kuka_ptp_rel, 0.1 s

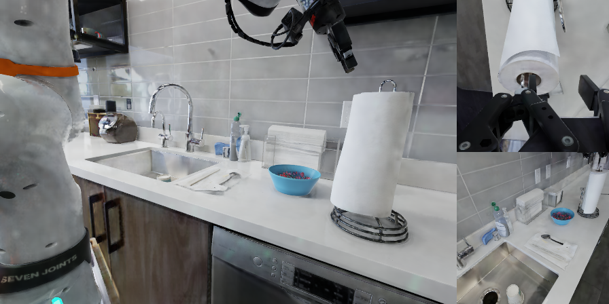R joints -20 2 16 -93 -28 108 62, 623 -159 560, 18 -46 -87, 88 46 -6, 51. Camera 19 -429 460, 62 75 -21, 78 -63 3

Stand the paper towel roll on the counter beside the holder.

PTP_REL {A1 0.05, A2 1.49, A3 -0.70, A4 1.51, A5 -1.80, A6 0.19, A7 2.02}
GRIP(50.3)
